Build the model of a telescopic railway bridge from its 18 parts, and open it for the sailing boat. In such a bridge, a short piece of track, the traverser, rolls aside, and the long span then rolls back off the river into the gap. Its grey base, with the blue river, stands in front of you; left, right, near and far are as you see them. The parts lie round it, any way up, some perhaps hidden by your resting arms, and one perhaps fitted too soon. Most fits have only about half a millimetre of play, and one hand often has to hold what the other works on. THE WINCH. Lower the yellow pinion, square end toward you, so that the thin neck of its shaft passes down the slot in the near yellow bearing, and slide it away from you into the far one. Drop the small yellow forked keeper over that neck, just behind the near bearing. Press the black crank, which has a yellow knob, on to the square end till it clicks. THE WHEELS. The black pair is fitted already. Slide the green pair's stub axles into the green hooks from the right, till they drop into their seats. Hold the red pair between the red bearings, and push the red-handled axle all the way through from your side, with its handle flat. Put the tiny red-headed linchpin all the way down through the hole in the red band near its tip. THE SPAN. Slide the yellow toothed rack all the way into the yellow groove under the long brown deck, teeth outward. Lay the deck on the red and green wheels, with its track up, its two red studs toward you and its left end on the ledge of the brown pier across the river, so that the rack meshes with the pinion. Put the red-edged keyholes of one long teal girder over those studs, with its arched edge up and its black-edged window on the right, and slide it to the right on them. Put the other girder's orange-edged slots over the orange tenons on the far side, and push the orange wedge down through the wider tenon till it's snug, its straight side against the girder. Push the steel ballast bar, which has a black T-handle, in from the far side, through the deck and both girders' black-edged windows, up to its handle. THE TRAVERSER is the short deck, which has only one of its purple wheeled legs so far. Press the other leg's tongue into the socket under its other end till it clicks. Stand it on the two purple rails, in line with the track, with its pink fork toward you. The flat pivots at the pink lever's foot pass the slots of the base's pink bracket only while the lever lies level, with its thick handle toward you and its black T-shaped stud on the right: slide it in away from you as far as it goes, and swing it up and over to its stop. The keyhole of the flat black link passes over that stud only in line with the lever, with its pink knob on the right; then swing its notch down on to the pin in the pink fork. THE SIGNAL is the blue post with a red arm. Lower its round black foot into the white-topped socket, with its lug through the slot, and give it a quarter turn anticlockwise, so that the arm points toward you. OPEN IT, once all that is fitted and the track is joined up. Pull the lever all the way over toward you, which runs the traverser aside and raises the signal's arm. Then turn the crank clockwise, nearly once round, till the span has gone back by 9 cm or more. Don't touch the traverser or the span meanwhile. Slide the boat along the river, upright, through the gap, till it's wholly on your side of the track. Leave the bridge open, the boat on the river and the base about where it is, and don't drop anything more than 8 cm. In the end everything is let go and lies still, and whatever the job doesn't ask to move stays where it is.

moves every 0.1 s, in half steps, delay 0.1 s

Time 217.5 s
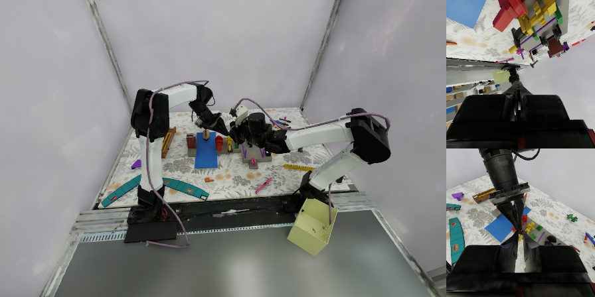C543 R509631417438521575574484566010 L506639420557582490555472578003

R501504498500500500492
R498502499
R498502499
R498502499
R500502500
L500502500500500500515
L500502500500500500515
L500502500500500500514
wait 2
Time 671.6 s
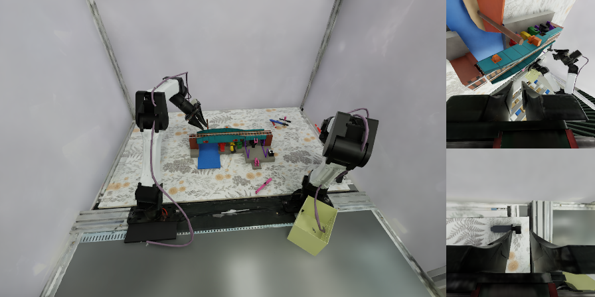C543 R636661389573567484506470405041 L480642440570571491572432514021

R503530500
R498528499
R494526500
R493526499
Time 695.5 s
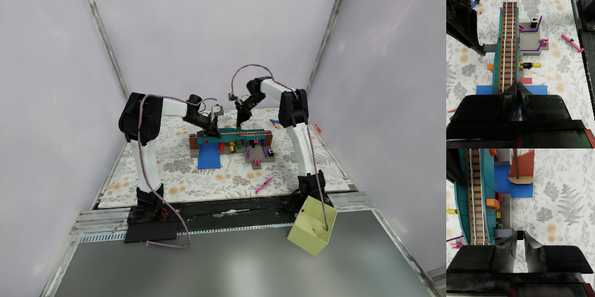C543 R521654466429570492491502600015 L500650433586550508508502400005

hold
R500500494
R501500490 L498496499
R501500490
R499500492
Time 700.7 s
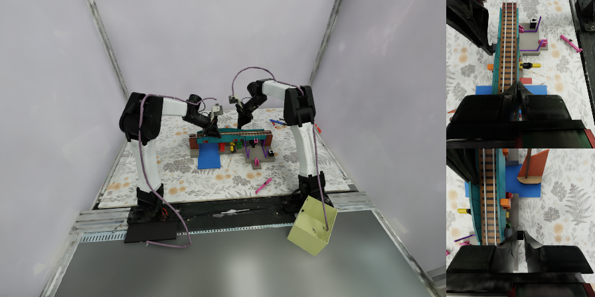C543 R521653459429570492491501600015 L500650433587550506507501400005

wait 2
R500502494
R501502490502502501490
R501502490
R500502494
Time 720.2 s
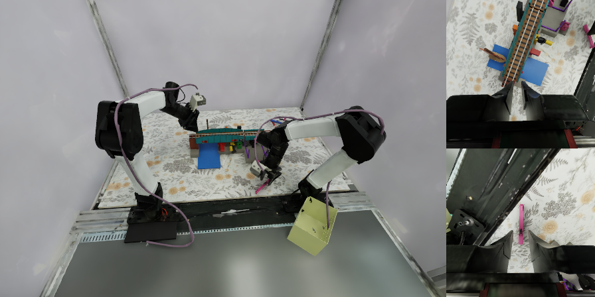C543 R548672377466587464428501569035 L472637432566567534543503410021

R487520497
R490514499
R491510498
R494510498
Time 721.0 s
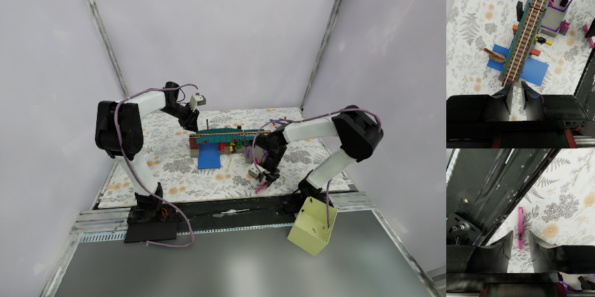C543 R546675377466587464428500570035 L472637432566567534543503410021

hold
R498502496
R495506493
R495510490
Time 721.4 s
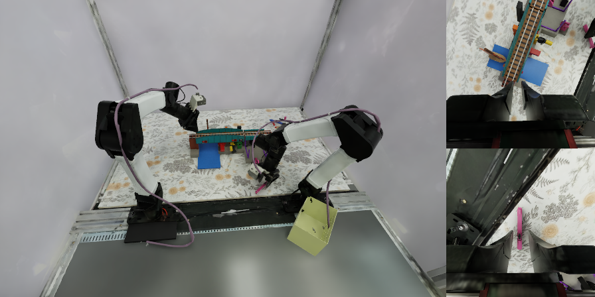C543 R546675377466587465428500570035 L472637432566567534543503410021

R494512492
R494508495
R496504499
hold
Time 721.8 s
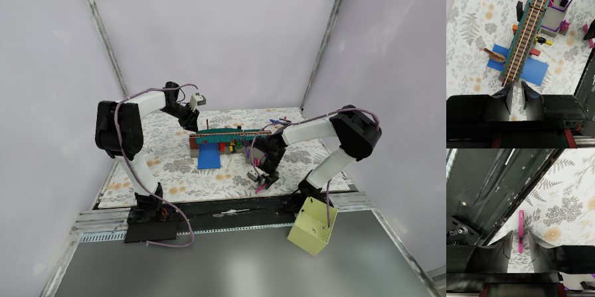C543 R546677376466587464428501569035 L472637432566567534543503410021

hold
hold
R500498497499500502465
R500498497499500502465
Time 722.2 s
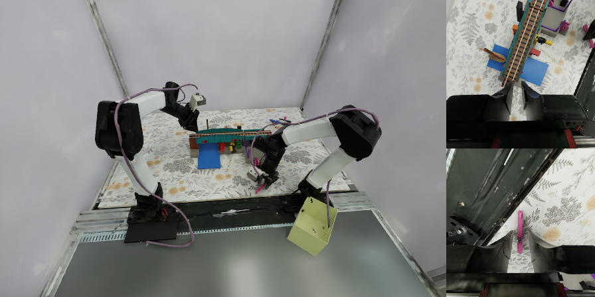C543 R545677376466587464428500570024 L472637432566567534543503410021

R500498500499500502477
R500498500499500502490
R500498500500500500490
R500498500500500500490
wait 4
R502490501
R500482503
R499466507497506500490
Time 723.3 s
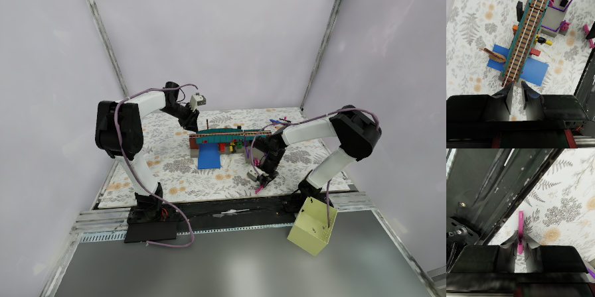C543 R546677376466587464428501570011 L472637432566567534543503410021

R495448515497510500490
R486444525493524499490
R482448527490536497490
R485460524484546494490 L507496495496496499500
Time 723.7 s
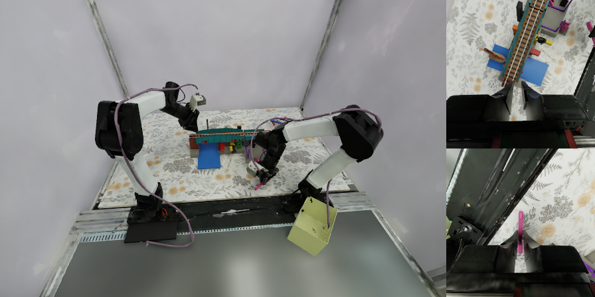C543 R544671378462586464433502575011 L472637432566567534543503410021

R485466524478550492490 L513494488491492498500
R482466527478554492490 L525486480481480497500
R477466530477554493490 L533480471471470497500
R474464530477554493490 L536474465466460497500
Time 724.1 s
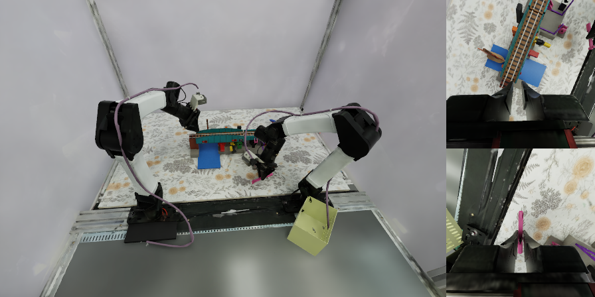C543 R542667381457583466453511587011 L476636430566567533547497412021

R473464532475554495490 L531472461463454497500
R473464535474554493490 L525474458460448497500
R473464535475554495490 L524472457463444497500
R473462535473554495490 L525468458464442496500
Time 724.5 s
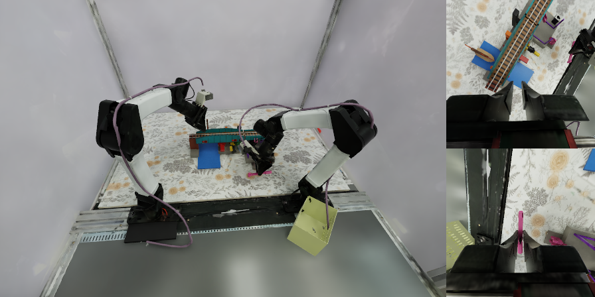C543 R539663385451581468476523594011 L483633426563571532561481423021

R473462535473554495490 L525466458466442497500
R470462538473552495490 L524464460467440495505
R469462536471552497490 L524464463469440497505
R469460536471552497490 L521466463469438497505
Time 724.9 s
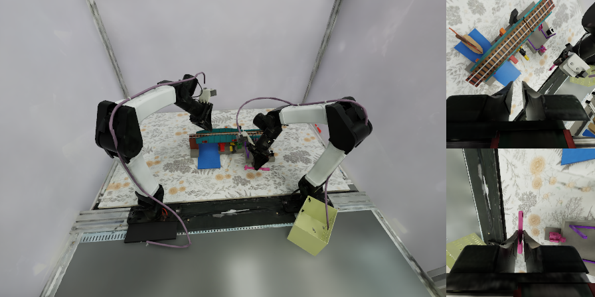C543 R535659390445578470499535594011 L490629420558575533575467442026

R470460538471552497490 L523464464470438495500
R468460541471552497490 L521466466473438495500
R466460542469550497490 L521468466473438495500
R466460542467550498490 L521468466474436496500
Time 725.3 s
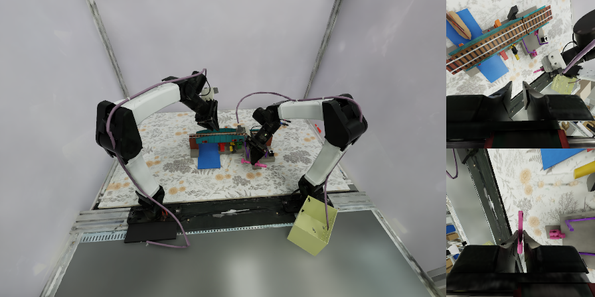C543 R531654394440575473521548585011 L496625415552578534584458467027

R466458542467550498490 L522466469475436495500
R468458541467548498490 L522468471475434495500
R468456541467548498490 L521474473477434496500
R468458544466548497490 L521480476477432496500
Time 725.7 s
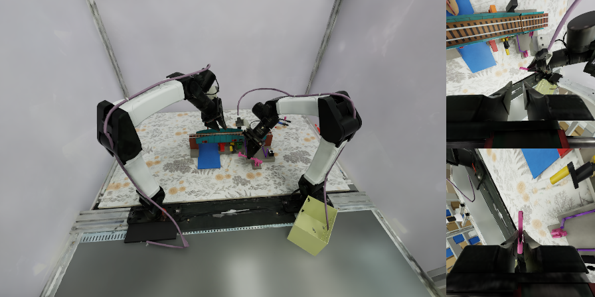C543 R527650399435572475539560570009 L503619409548580536587451493027

R468458544463548497492 L524488478477432499500
R468458544463546497492 L523496483477432502500
R468456544462546499492 L525502487479432503500
R468456544462544499492 L522508490482430506500
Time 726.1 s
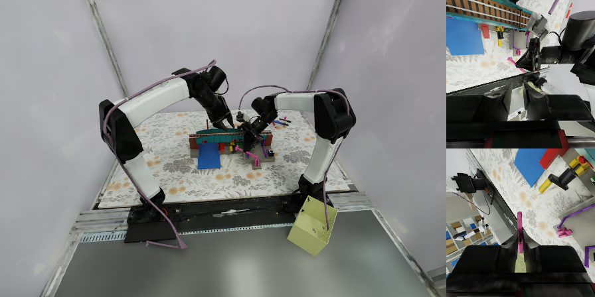C543 R523645404431569477553569549009 L511615404542582538583448520027

R468456544462544499492 L519510490484428507500
R467456545462544499492 L515514495489428509500
R469458542462540499492 L510518501492430512500
R476464534472532499492 L496520507497442513500
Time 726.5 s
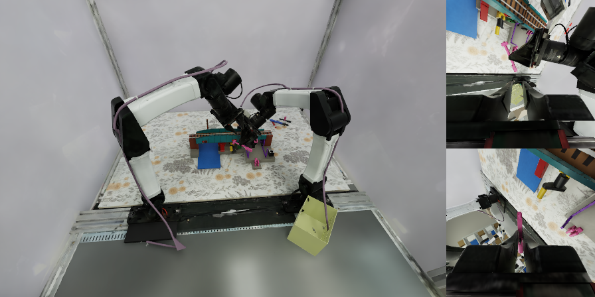C543 R519640409428566478561575524009 L518615400532586540574451546027

R480468533476528500492 L487518512501452514500
R482472530479524500492 L480518514504460514500
R482472530480522502492 L480514514507466514500
R484474531483520501492 L483514514507472514500
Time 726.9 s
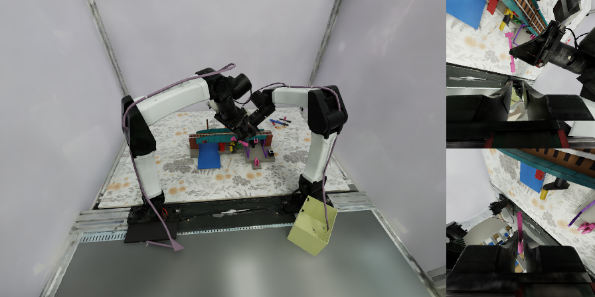C543 R517637412426563478564577507010 L520617400523588542566454560027

R486478525489516501492 L484512513507478514500
R486480525490514502492 L481514516507482514500
R486480525492512501492 L477518520508486512500
R488480526492512501492 L476520522508488512500
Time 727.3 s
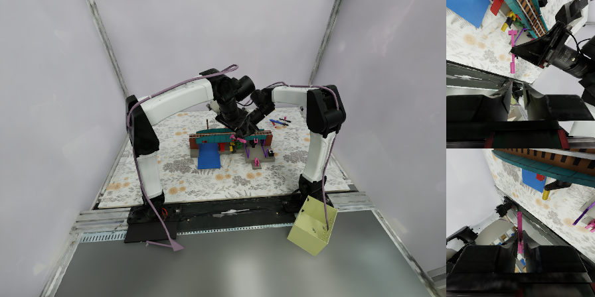C543 R516636413425562478564577497010 L521618400520588543562455564027

R490484523494510500492 L479520519508492512500
R494486519499506502492 L480520514508492512500
R496488517 L480520514508492512500
R496490517 L480520514508494512500
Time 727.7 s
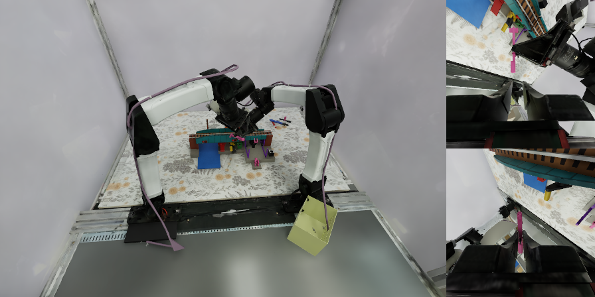C543 R515635414424561478564577493010 L521618400520588543562455564027

R496490517 L480520514508494512500
R496490517 L480520514508494512500
R497492513 L483514514507494511500
R498494509 L488504511508496507500
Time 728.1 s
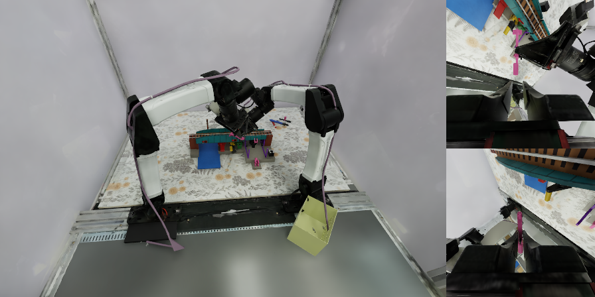C543 R515634415424561479564577493010 L519621401516588544563456564027

R499498504 L493500508505496504500
L496500505
hold
hold
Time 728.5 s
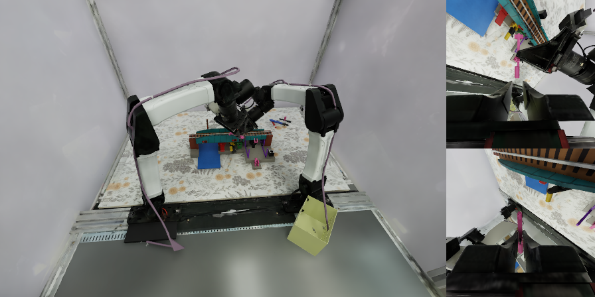C543 R515634416423561480563577493010 L518620402514587547562455564027

hold
hold
hold
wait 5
L500498497
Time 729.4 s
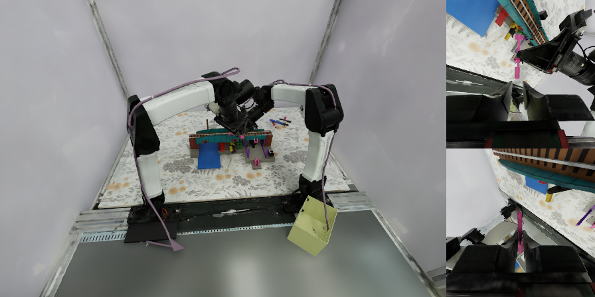C543 R515634416424561480563577493010 L518621402513587547562456565027

L500496497
L501496498
L501496498
L501496498
hold
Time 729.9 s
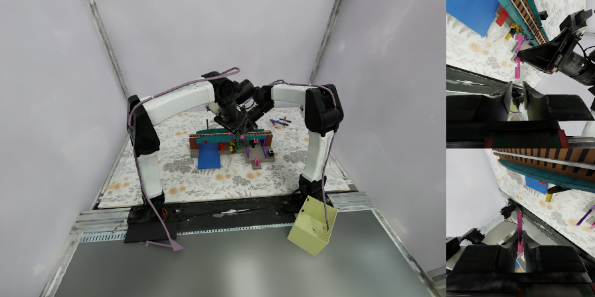C543 R515634416424561480563577493010 L518621402513587547562456565027

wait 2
L505506497504502501500
L508514497509504502500
L508526507510502501500
L506538518510500501500
L502534528510498501500
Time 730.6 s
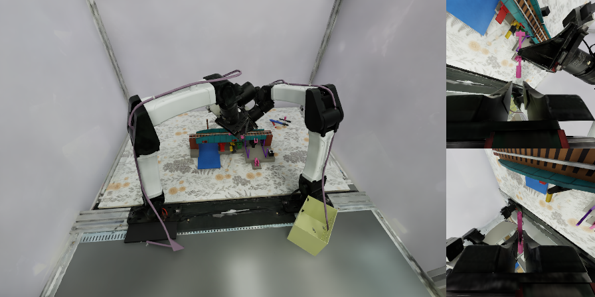C543 R515634416423561480563577493010 L520625401513588546564458564027

L502520531511498496500
L501514533511498496500
L498518530510498501500
L497516529510500501500
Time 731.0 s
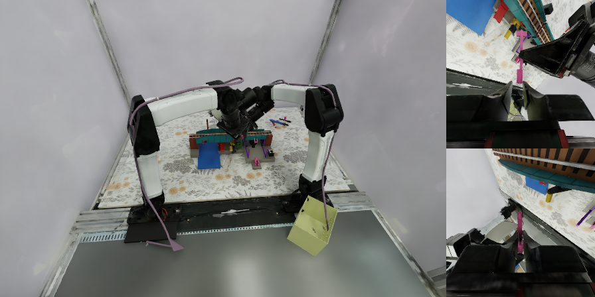C543 R515634416423561480563577493010 L521628403514587547563456564027

L495514525509500502500
L495520525507500504500
L493520526507500504500
L493520523507500504500
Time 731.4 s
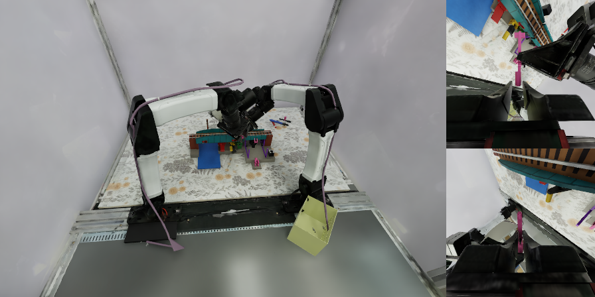C543 R515634416423561480563577493010 L522628404515587548563454563027

L492520522506500505500
L492518519505500504500
L492514519505500504500
L491514516505500504500
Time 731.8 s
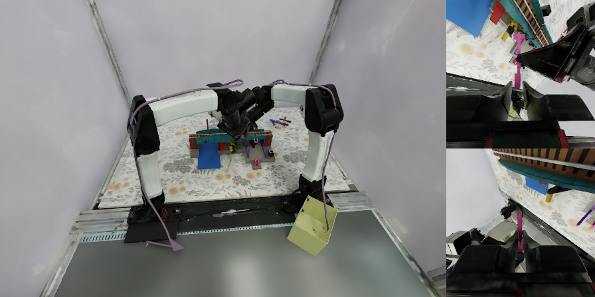C543 R515634416423561480563577493010 L522629405515586548562454563027

L493516515505500504500
L492514512505500504500
L495506509
L496498507
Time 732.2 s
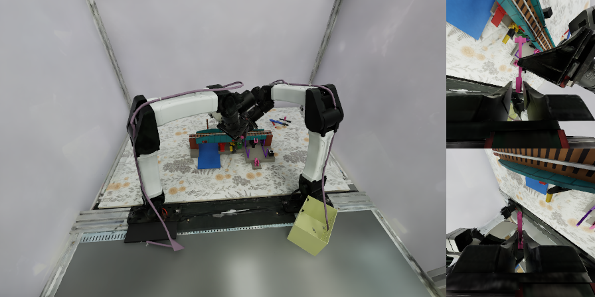C543 R515634416423561480563577493010 L521631406514586549563455563027

L499496504
hold
hold
hold
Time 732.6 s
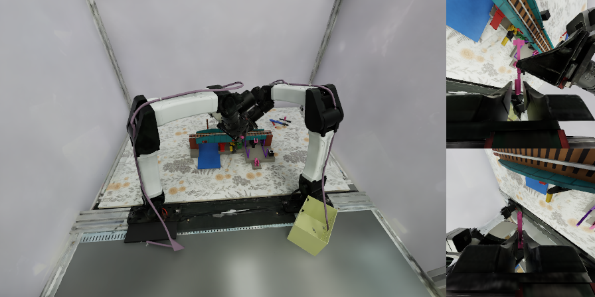C543 R515634416423561480563577493010 L521631407514586550563454562027

hold
L498498499500500500472
L498498499500500500472
L498500499500500500482
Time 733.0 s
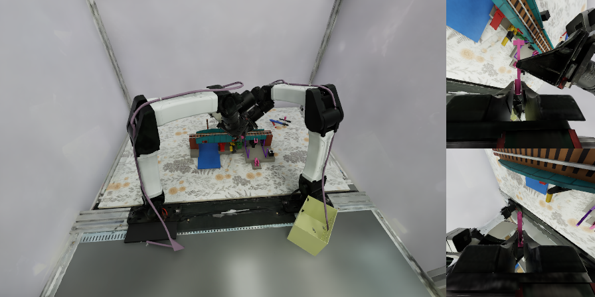C543 R515634416423561480563577493010 L521631407514586550564454562012

L498498499500500500488
L498498499500500500488
L498498499500500500488
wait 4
R500502500500500500515
R500502500500500500515
R500502500500500500514
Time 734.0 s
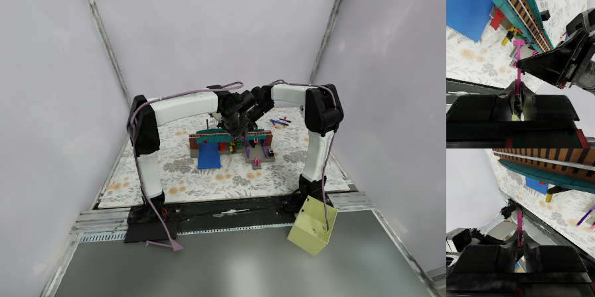C543 R515634416423561480563577493022 L521631407514586550564454562012

hold
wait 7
R507496501
R514492502
R530480505
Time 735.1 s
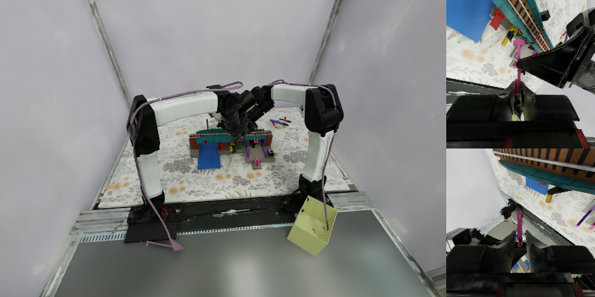C543 R515634416423561480563577493023 L520631406514586550564454562012

R543468505497500500500
R556464503496504502500 L505506494500502503490
R564466499495508506500 L509512489502504507490
R573488486489516509500 L519528474504512514490
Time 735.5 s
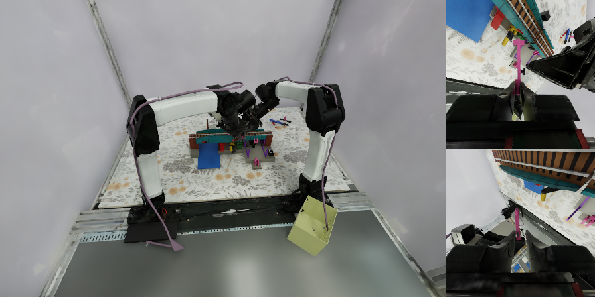C543 R522632420423562484564576490023 L520631407513585550564454562012

R579498476488522516500 L527544465506518521490
R581510461489526519500 L535560456506524526490
R574512463496526520500 L534574458508524531490
R566514469503524521500 L533580465508522533490
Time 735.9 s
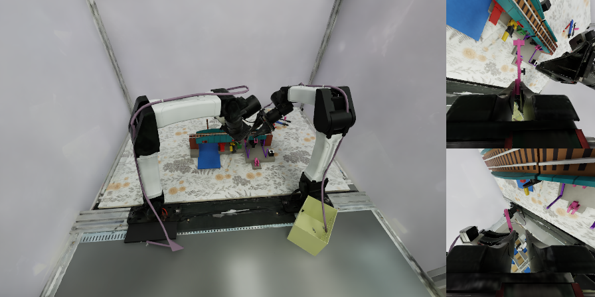C543 R536637417420559490559576472023 L524634400511585552573457554012

R559520469506524521500 L533576468510522532490
R556526466509526521500 L537570469511522530490
R555530463510526519500 L537566469511524528490
R535514475511516515500 L528550479509518521490
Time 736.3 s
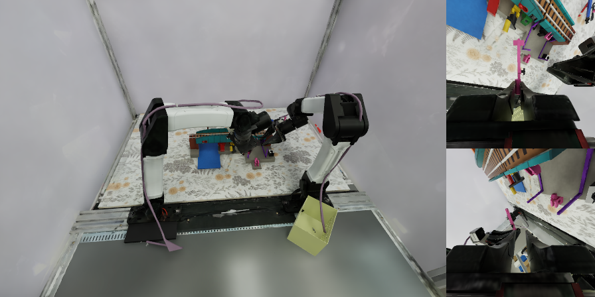C543 R547644412416555503549577460023 L528643394505584554584467543013

R534514479513520516500 L531552479511520520490
R536522476513524516500 L536556476513522522490
R536526467510524516500 L538560474515522523490
R542526470508530515500 L544574467515526529490
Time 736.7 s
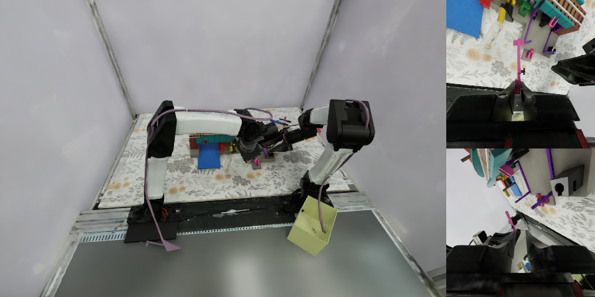C543 R555650407416552516540579454023 L531649389503582557591474533013

R539526476511532515500 L550576464516528530490
R528518479510526513500 L543560474515522523490
R528516482507526514500 L549560476516522521490
R525512487508524512500 L551558481517522520490
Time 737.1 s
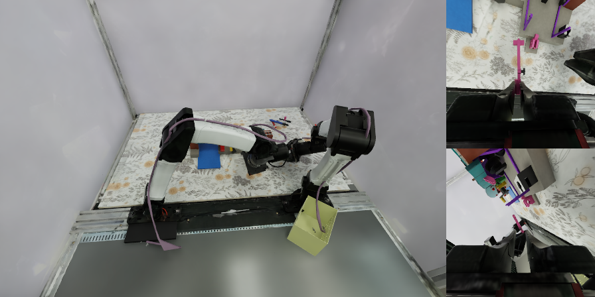C543 R561656404419550530529580447023 L535660382499579561597486520013

R521512484507524514500 L553554485517522517490
R516508485507520511500 L546560489517518517490
R506498490508512509500 L539556491514514515490
R502494494509508508500 L539546497514512512490
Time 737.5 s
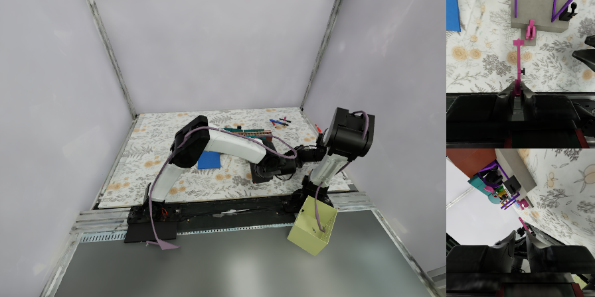C543 R566660403422548540520580443023 L539668380497575566599495511013

R498492493508506509500 L535538499511508509490
R497490495508504509500 L529534506510506506490
R494488495509500508500 L523528510509504505490
R493486496509500508500 L518526513509504505490
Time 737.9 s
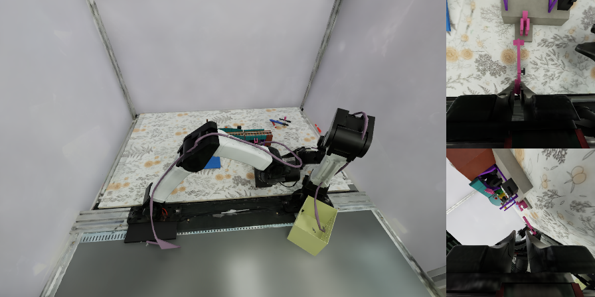C543 R566660402423547542518580443023 L542672380496573568600498508013

R491486495508498507500 L519526511507502504490
R491486495506500508500 L520522514506502502490
R493488496505500507500 L518518516
R493492496503500505500 L516514519
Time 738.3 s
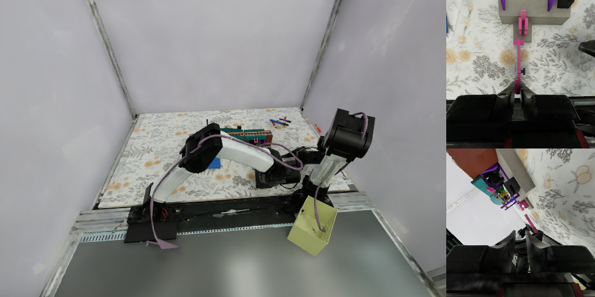C543 R566659402422545543517582446023 L543673381495572569600500507013

R497494497 L514512517
L513512516
L511512512
L512512510
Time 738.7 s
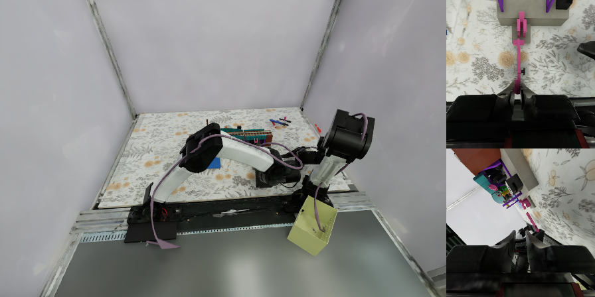C543 R565659402421543544516583447023 L543673382496572569600499507013

L511514509
L511512509
L505510507
L505504504
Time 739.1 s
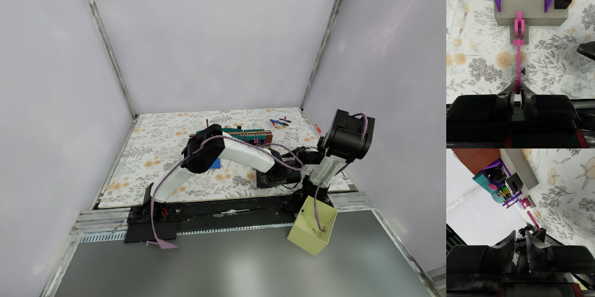C543 R565658402421543544515583446023 L544675383495571570600500506013

hold
hold
hold
hold
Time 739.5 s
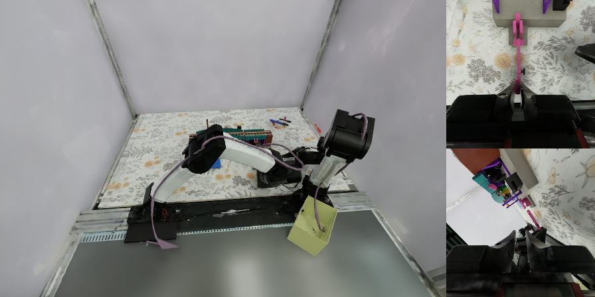C543 R565658402421543544515583446023 L545675383496571570600499507013

hold
L497502500
L497504503500500503490
L496504505
L496506507502500504490
L496504507
L498500509
L498498506
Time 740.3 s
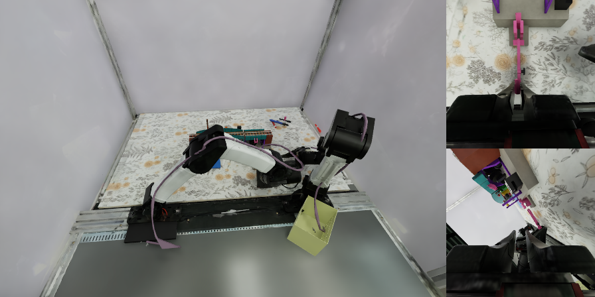C543 R565658402421543544515583446024 L544676384495571571600501507013

L499498504
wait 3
L502498504
L501498508
L502498507
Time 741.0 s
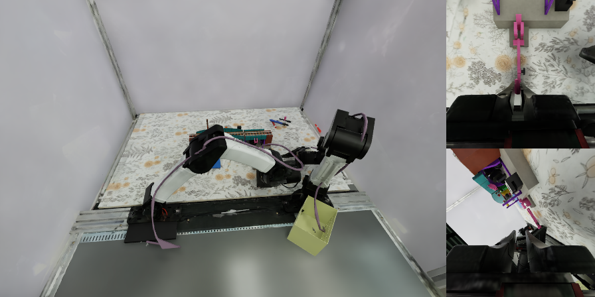C543 R565658402421543544515583446024 L544676385494570571600501506013

L502498507
hold
hold
hold
